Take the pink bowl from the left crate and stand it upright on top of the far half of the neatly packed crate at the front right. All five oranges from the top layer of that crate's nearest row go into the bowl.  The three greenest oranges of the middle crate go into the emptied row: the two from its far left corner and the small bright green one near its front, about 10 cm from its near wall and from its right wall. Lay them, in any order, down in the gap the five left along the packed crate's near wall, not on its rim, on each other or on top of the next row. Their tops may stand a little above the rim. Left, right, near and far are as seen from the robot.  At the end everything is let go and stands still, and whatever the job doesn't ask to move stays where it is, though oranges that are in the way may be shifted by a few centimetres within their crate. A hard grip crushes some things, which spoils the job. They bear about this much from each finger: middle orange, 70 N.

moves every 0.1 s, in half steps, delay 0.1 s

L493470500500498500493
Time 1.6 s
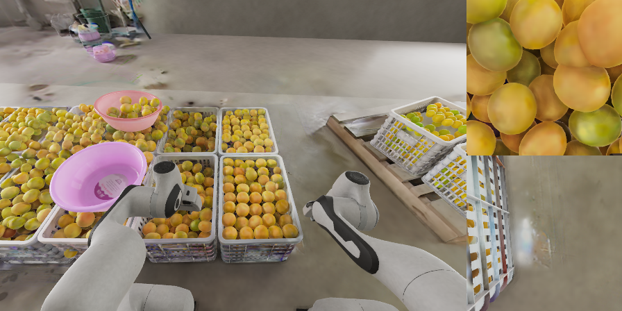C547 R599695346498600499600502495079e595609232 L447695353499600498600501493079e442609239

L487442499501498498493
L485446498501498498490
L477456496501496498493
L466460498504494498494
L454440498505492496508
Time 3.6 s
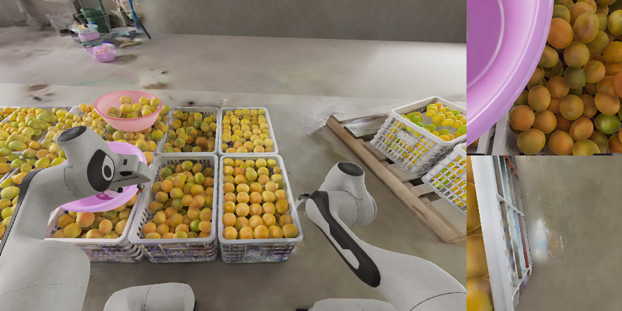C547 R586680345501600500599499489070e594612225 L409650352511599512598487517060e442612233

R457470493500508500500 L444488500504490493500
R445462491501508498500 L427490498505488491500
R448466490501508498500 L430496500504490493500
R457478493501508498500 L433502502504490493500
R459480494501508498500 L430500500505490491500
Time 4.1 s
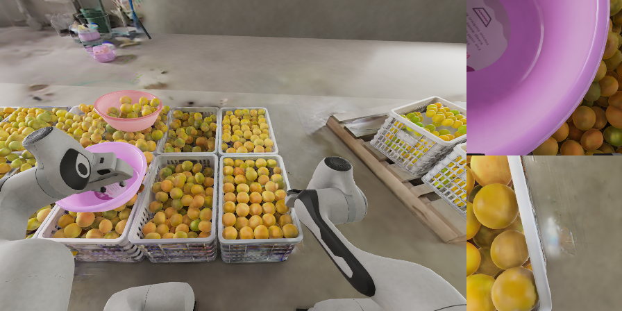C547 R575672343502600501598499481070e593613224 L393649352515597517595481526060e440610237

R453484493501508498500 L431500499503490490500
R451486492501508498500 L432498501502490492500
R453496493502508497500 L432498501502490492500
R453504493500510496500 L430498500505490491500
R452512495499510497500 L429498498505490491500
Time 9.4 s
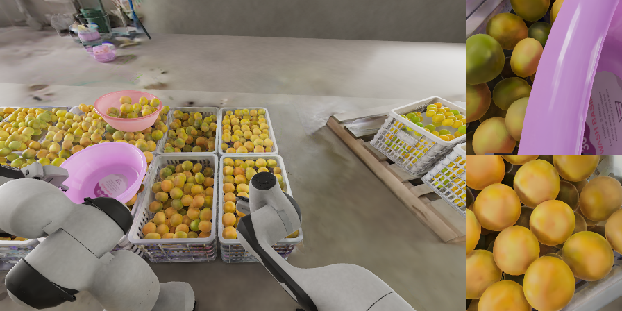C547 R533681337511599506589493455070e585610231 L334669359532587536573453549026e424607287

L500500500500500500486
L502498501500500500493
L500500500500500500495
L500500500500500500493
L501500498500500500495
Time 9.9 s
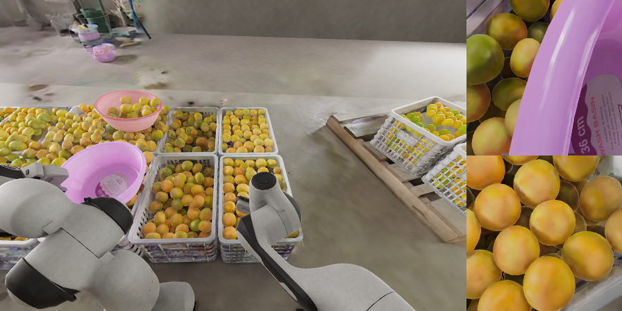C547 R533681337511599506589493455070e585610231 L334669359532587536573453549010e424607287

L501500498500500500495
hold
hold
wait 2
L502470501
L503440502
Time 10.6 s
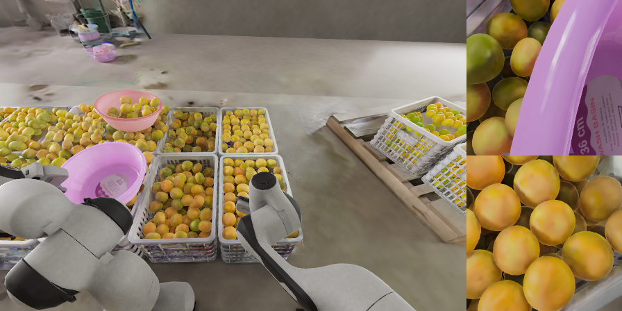C547 R533681337511599506589493455070e585610231 L334668359532587536573453549010e424607286

L504442500
L523454504
L542466511
L538468514
L543482509499498502490
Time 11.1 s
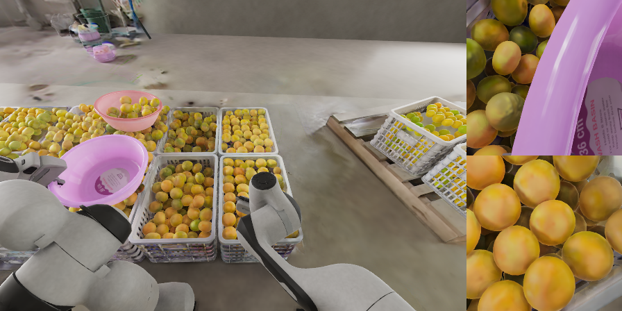C547 R533681337511599506589493455070e585610231 L341655360532587536574453549010e426605279

L554504511
L549500515
L545496510500500500490
L549500508
L547500514
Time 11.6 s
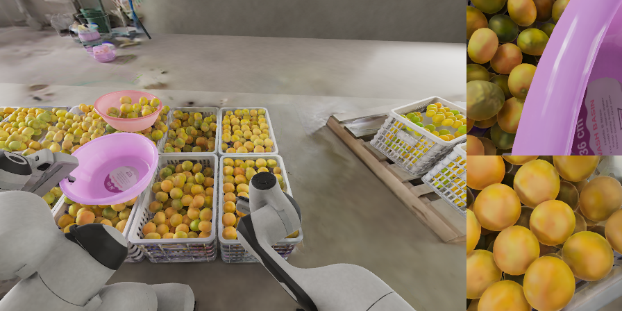C547 R533681337511599506589493455070e585610231 L353655363532588535574454549010e429604268

L547498511499498502490
L549502508
L547498511
L546498513498498499490
L549500511
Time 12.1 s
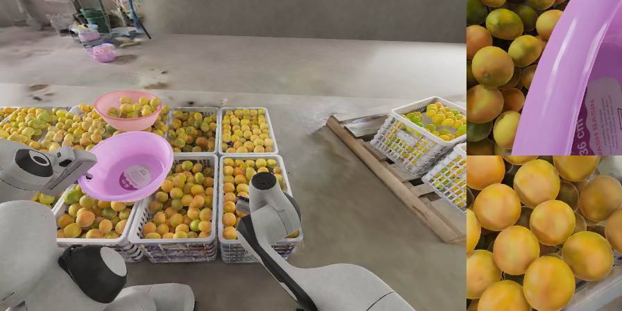C547 R533681337511599506589493455070e585610231 L364655365531589534574455550010e431604260

L548498513
L545498510
L549502508
L547500511
L546498513498498499490
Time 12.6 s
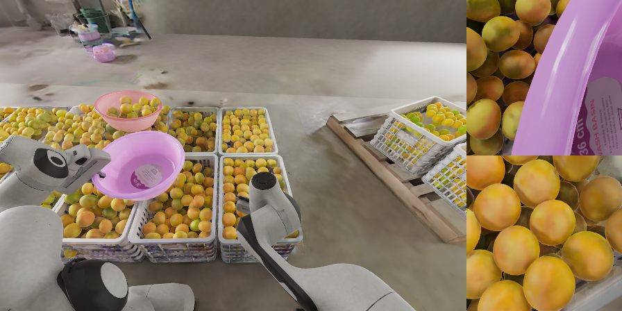C547 R533681337511599506589493455070e585610231 L377655368532589533574455550010e433605255

L548500513
L547498511
L548498513
L548500510500498500490
L545498510
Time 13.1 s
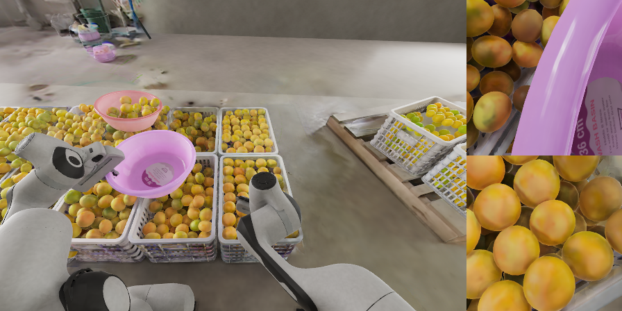C547 R533681337511599506589493455070e585610231 L390655371532589532574455551010e435606251

L548498513497498501490
L549500511
L545500510
L546498513
L548500513
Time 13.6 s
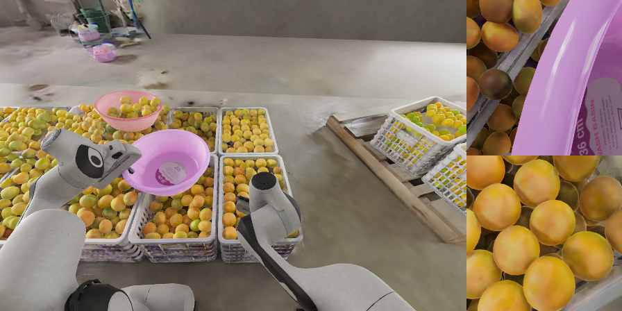C547 R533681337511599506589493455070e585610231 L401655373531590531574457552010e437606248

L547498511
L548500513498498499490
L548500513
L547498511
L550498514
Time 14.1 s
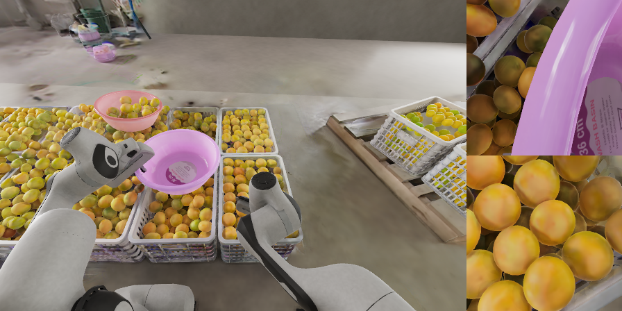C547 R533681337511599506589493455070e585610231 L414656376530591529574458553010e438606247

L551500512
L547500511
L549500515498498499490
L548500513
L546498513
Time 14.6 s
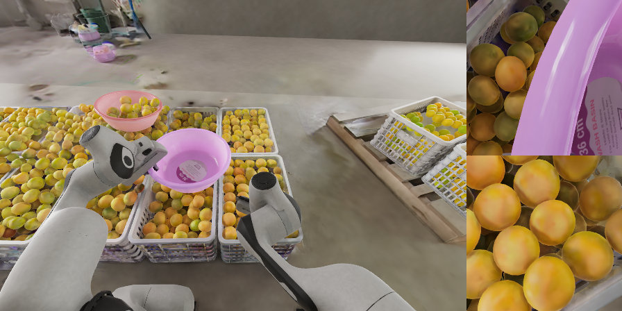C547 R533681337511599506589493455070e585610231 L427656379530591529574459553010e439606246

L549500515
L549500515499498497490
L546500513
L549500515
L549500515499500497490
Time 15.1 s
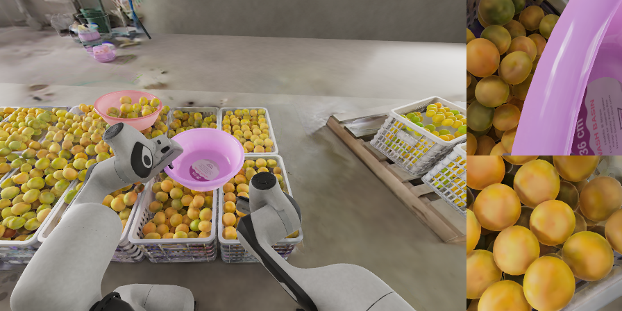C547 R533681337511599506589493455070e585610231 L439656381530591528574459554010e440606247

L546500513
L549502515
L548500517499498497490
L546498513
L551500516
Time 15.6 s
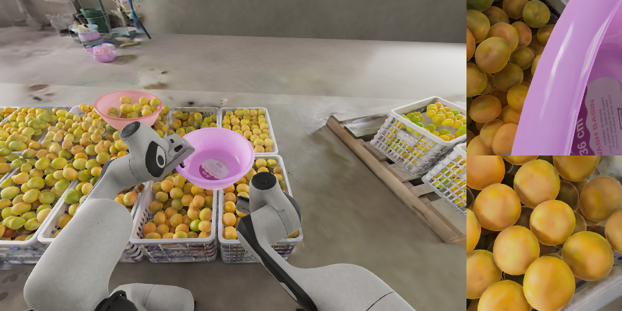C547 R533681337511599506589493455070e585610231 L452657384530591527574460553010e440606249

L551500516498498496490
L547500514
L550500518
L548500517
L547498511
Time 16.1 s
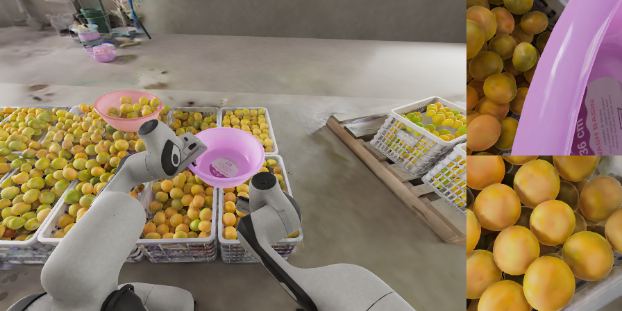C547 R533681337511599506589493455070e585610231 L464658387531592526574460554010e442604254

L552500515498498499490
L550500518
L546500516
L551500516
L549500515497498498490
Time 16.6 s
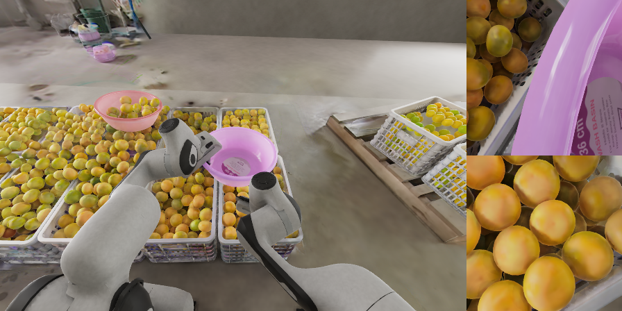C547 R533681337511599506589493455070e585610231 L476659389530592525574461555010e443604258

L546498513
L551502516
L550500518
L547500511
L552500515
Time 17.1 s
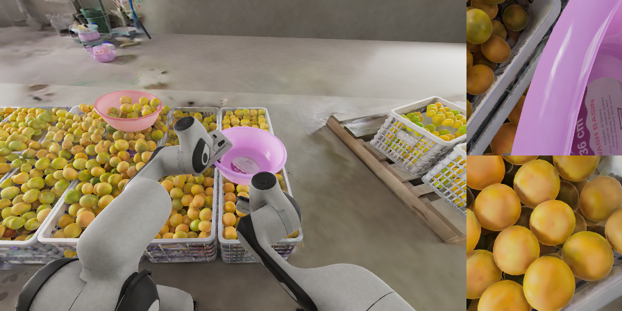C547 R533681337511599506589493455070e585610231 L491659392530592524574461555010e445603264

L547500519498498499490
L545498515
R502518501500502500496 L551502516
R503534502 L550500518498498499490
R503530502 L546500513
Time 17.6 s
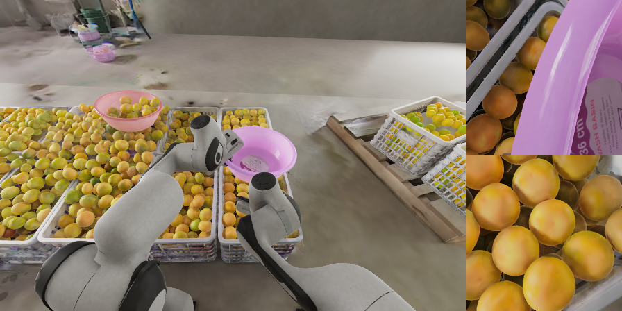C547 R533683337511599505589493454065e585610231 L500660394530592523573462556010e447603269

R502528501500500500505 L549504515
R503530499 L546504516
R504544500 L558516516498500499490
R505544503 L549532515
R502522501 L513522513
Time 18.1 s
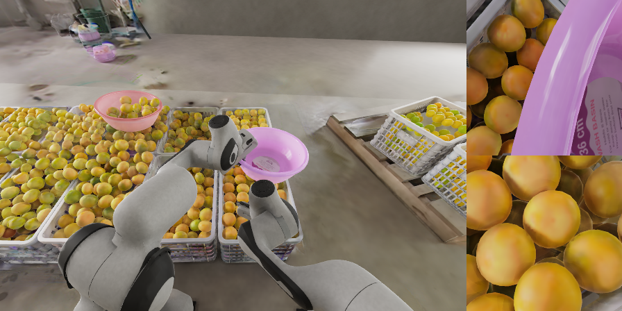C547 R534694338511599505589492454064e584609234 L515664397530593521574463556010e450603277

R502520501 L503520507
R502522501 L500522500
R502524501 L502528501
R502522501 L502522504
R502516501 L504514505
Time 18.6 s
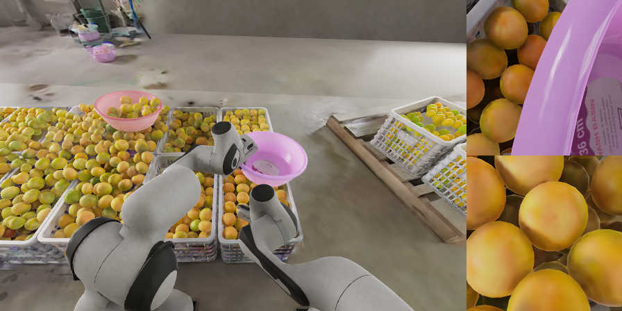C547 R534698338511599505589492454064e583609236 L515670398530593522574463557010e451603279

R503518499 L503514502
R500512500 L503512502
R500510500 L503504502499500497540
R500512500 L502502504499500497540
R502516501 L501504503499500497540
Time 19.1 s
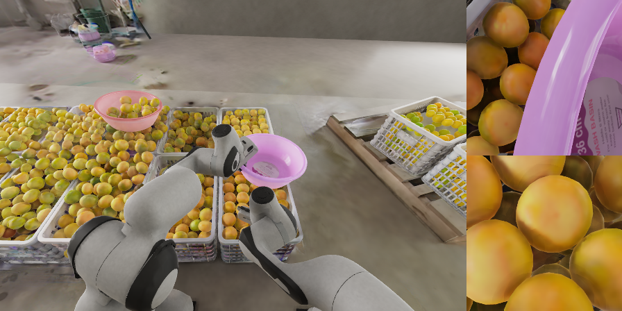C547 R535702338511599505589492454064e583608237 L515672398530593522574463556036e451603280

R502510501 L501506503498498499525
R500506500500500500493 L501504503498498499508
R500504500500498500493 L501502503500500500506
R500504500500500500486
R500504500502500501486
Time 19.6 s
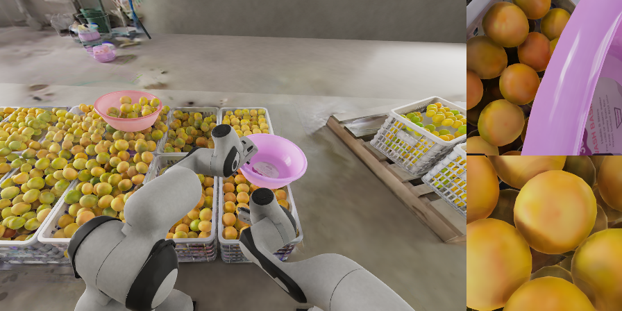C547 R535703338511599505589492454055e583608238 L515672398530593522574463557059e451603280

R500504500502500501486
R500502500500500500486
R503502499500500500486
R503502499500500500493
R503502499500500500493
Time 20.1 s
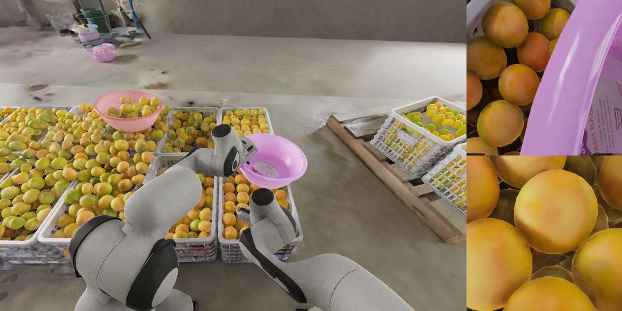C547 R535704338511599506589492454051e583608238 L515673398530593522574463557059e451603280

R500470504500500500495 L492474493
R498440508500498500506 L484448488
R498418522499496502500 L470444487501506503500
R502424532497494501500 L466464491502512504500
R507438539496494500500 L465484500502514504500
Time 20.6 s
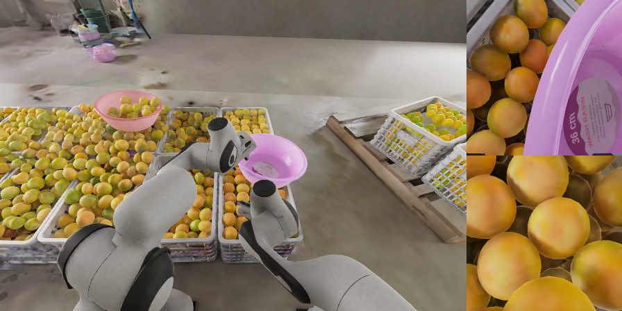C547 R535691342510599506590494457051e583608236 L510663396529593522576463553059e449603276

R505462524 L481490500501508503500
R502456524498496499500 L479488499501510503500
R506450529498494499500 L473494503503516507500
R508432545498492499500 L459496506505518508500
R507452532 L473494503501512505500
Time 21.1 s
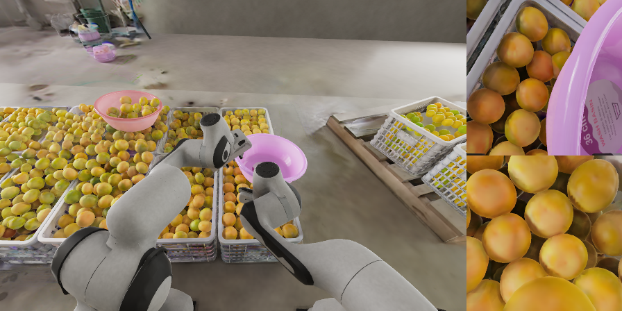C547 R536679351509599505592494461051e583607241 L503662398528594521584466542059e448603275

R504458525498496499500 L477496500501514505518
R504450528498494499500 L472500504503518507518
R508430542497492501500 L460500509505520508511
R508452530 L474500505502514504500
R505458526498496499500 L477498503501512505500
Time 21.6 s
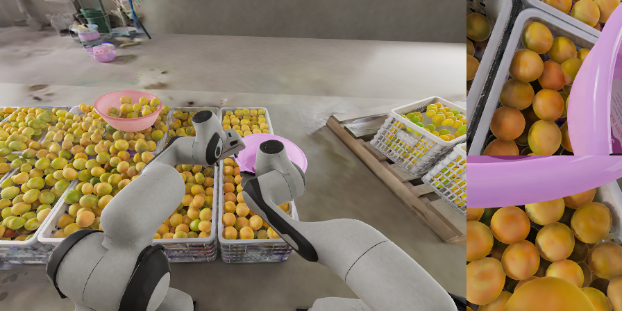C547 R537667360508600504594494466051e584605248 L496661399526595519590469529079e447603275

R503450530499494497500 L472498504503518507500
R506430541498492499500 L461500507503520507500
R508452530 L474500505502514504500
R509460528497496501500 L477500503501514505500
R505452531498494499500 L474498505503518507500
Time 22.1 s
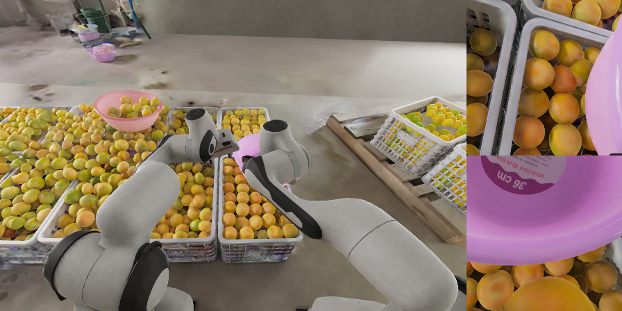C547 R538657367507600504595494471051e584604256 L490661400525595518595472516079e447603275

R507434546498492499500 L460500509503520507500
R508454533 L473500507502512504500
R507464535497494501500 L474500505501516505500
R508460542498492499500 L464498506504526509500
R508458542498494499500 L460500509502520508500
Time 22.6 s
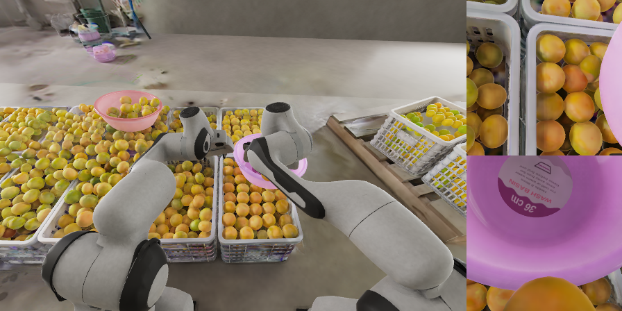C547 R539647376506600504597495477051e585603266 L482661402522596517597478499079e446603276

R512478547497494501500 L457500509502520508500
R509494552498490499500 L457500509502530508500
R512508563498490499500 L442500512502532508500
R512520565497490501500 L438502514504532509500
R510530557497490501500 L446506512503532511500
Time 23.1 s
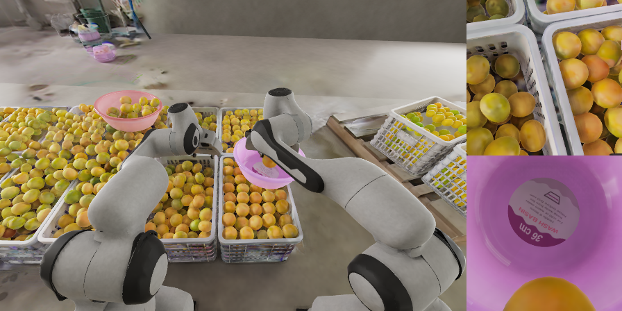C547 R541647392504600502599496486051e587605282 L467662405518597515595487471079e444603278

R509528555500490500500 L446506512503532511500
R510532553498490499500 L442506512501534510500
R510536553500492500500 L442508512502534508500
R509538552499492502500 L446512512502532508500
R507538551500490500500 L445514514502532508500
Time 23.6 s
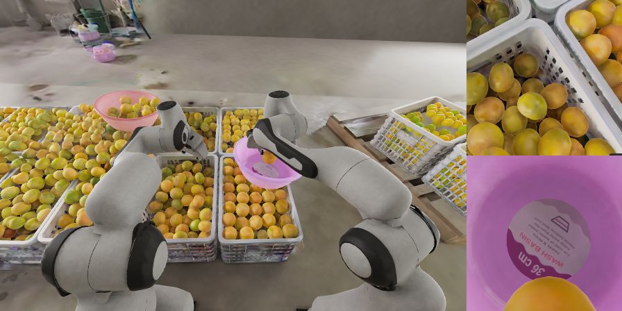C547 R543657406502600502600498495051e589609295 L453664408514598512583495444079e443603282

R510538550498490499500 L443518513501534510500
R509538552498490499500 L443518513499534509500
R509536552498492499500 L443520513499532509500
R509536552500492500500 L443520513500532507500
R507538551500490500500 L444522511500532507500
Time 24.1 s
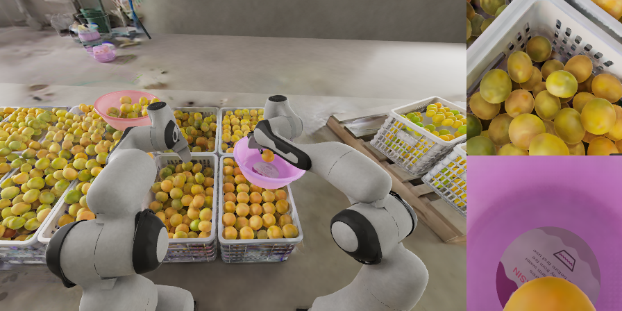C547 R545669419501600501600499504051e590616308 L439669411509599509562502421079e442604287

R512538551500490500500 L444524511500532507500
R510540553498492499500 L443526513500534507500
R509538552498492499500 L443526513500534507500
R506542536500494500500 L443526513500532507500
R506546522500496500500 L446524512499532509500
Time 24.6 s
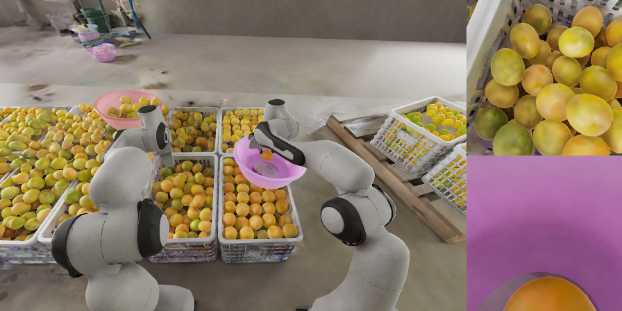C547 R546680431500600500599501511051e590624318 L425676414505600507537505407079e440606293

R503538507 L451522513499530506500
R503526502 L456518511497526505500
R504514500 L464514509498520503500
R504504500499500497517 L474512505498516503500
R503500499499500497517 L479512504501512503500
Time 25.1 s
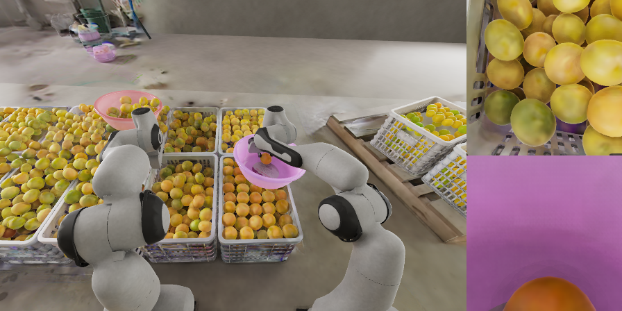C547 R547689433499600500599501513055e590626321 L414681417501600505513505401079e439608299

R503498499499500497512 L482510503501510503500
L485508502499508502500
R504498500 L487508502499508502500
R504498500 L486506503500508500500
L486508503500508500500
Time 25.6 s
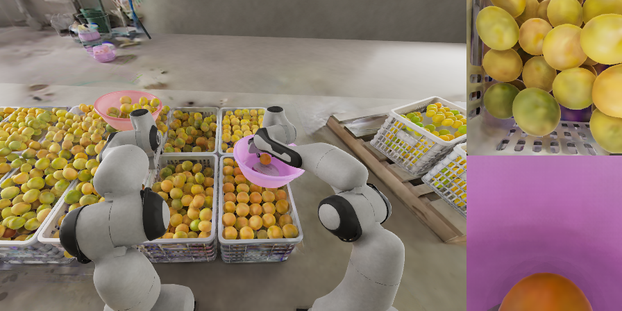C547 R547689433499600500599501513066e590626321 L410684418500600505505505400079e438609301

L487506502
L495504501
hold
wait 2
R499470497
R499438495
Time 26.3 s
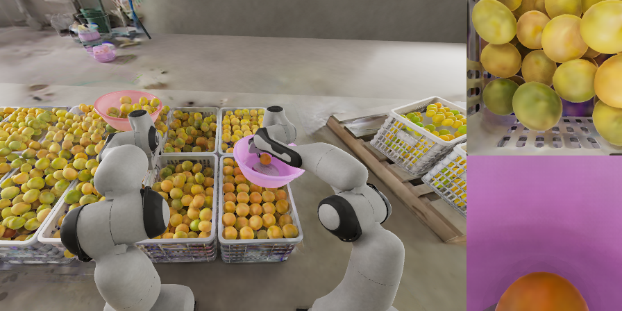C547 R547688433500600499599500513066e590625320 L408685418500600504503504400079e438609302

R491416457501502503500
R483422423500502507500
R480438400500502507500
R483442404500502507500
R485452419500502507500
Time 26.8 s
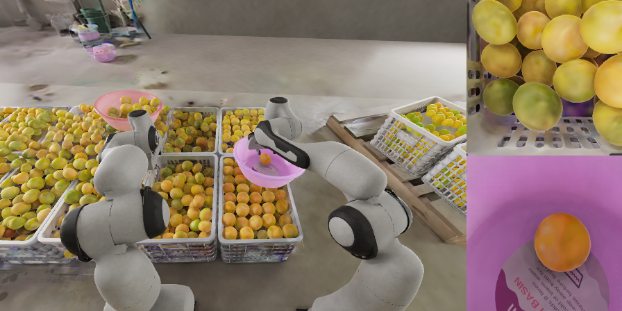C547 R543668415496600500599504511066e590615305 L408684418500600505503505400079e438609302

R488460430
R488470437500500504500
R487472439499500506500
R488472437499502506500
R489474436
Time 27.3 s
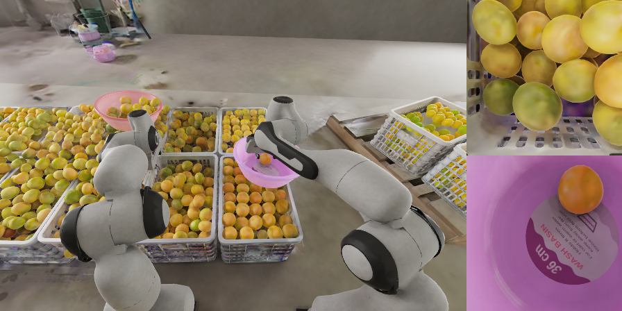C547 R540659401493600500599507510066e589607289 L408684418500600505503505400079e438609302

R487480432501502505500
R485486431500502507500
R488492430500502507500
R490496431500500507500
R487502432500500507500
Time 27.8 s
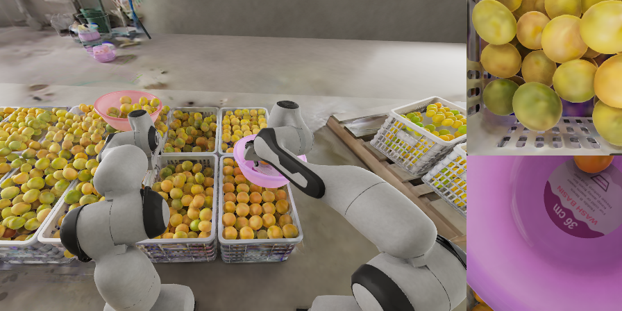C547 R536653382488599500599512509066e586604270 L408684418500600505503505400079e438609301

R487506432501502505500
R487518432501502505500
R487524432500502507500
R489532436500502507500
R489536440500502507500
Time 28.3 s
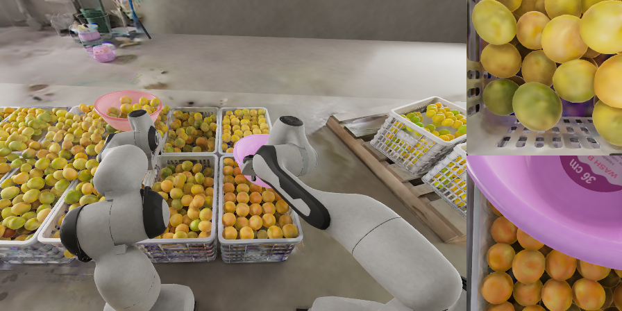C547 R532656366483599500598517507066e585604254 L408684418500600505503505400079e438609301

R489542444500502507500
R491546445500502507500
R491548448501502505500
R493552449501504505500
R492554451500504507500
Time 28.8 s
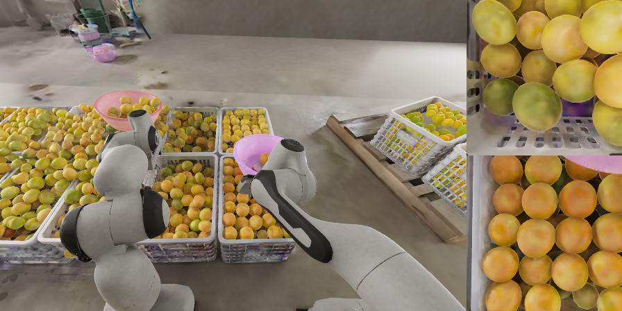C547 R529668351478598500597522505066e586607240 L408684418500600505503505400079e438609301

R491554453500502507500
R495532474
R495528476
R495528476501502503500
R495536469
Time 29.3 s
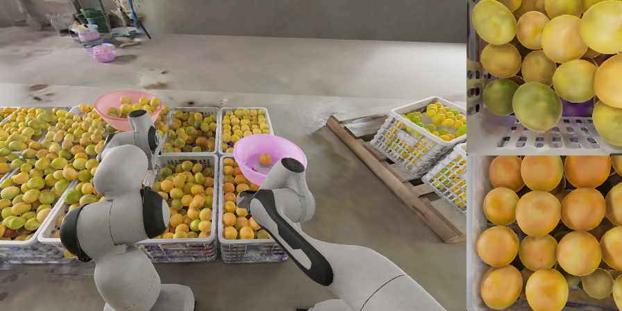C547 R527677342475597499597525505066e587609234 L408684418500600505503505400079e438609301

R498522480502502504500
R498516487
R499518490
R499522486
R498516487
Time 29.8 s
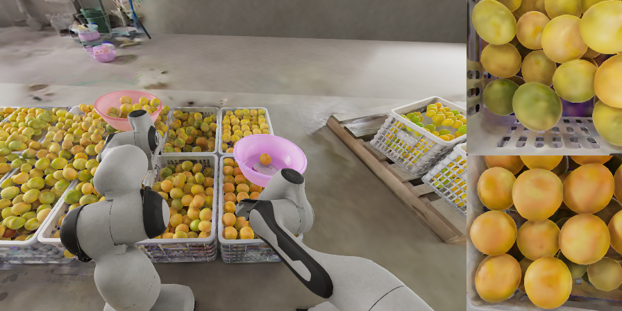C547 R526682338473596500596527504066e589610231 L408684418500600505503505400079e438609301

R499514490501502503500
R500514493
R501516491
R499514490
R499510495
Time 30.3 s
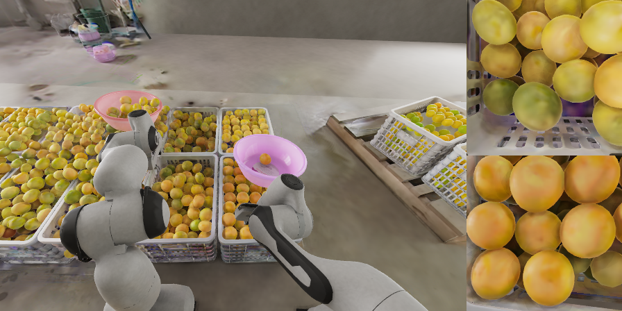C547 R526685336472596500596528504066e589611229 L408684418500600505503505400079e438609301

R501506498
hold
hold
hold
hold
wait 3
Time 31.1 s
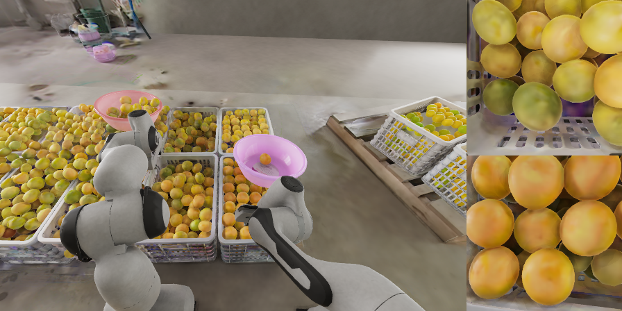C547 R526685335472596500596528504066e589610230 L408684418500600505503505400079e438609301

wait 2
R493526500
R486550501
R481568500
R482558503
R487532502
R488526500
